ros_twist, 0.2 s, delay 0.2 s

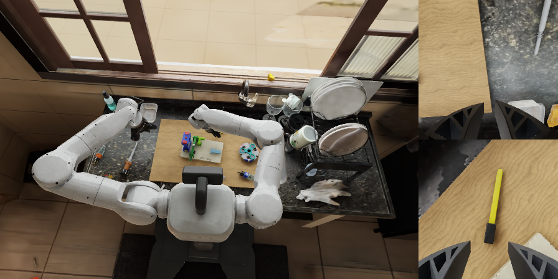R 471 -30 88, 28 -27 -92, -78 -63 -5, 34. L 394 306 197, 27 -4 -96, 11 99 -1, 20. Camera -178 -25 1209, 47 2 -88, 6 -100 1

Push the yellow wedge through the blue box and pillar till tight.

right_twist: {linear: {x: 0.004, y: 0.004, z: 0.002}, angular: {x: 0.00, y: 0.00, z: -0.06}}
right_gripper: {position: 0.035}
left_twist: {linear: {x: 0.001, y: 0.026, z: 0.012}, angular: {x: -0.01, y: -0.01, z: 0.01}}
left_gripper: {position: 0.020}
